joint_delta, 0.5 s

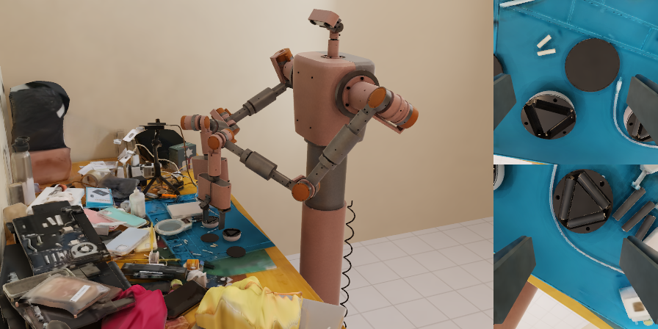R joints 154 -99 -135 -58 46 109 10, 456 -28 100, -6 9 -99, 62 -78 -11, 59. L joints -121 -106 132 -81 -10 111 -70, 498 113 78, 3 -2 -100, 38 -92 3, 78. Camera 947 1674 881, -32 -88 -34, -94 34 0

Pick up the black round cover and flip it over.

R504550492375496587396519 L467492529629456419437500
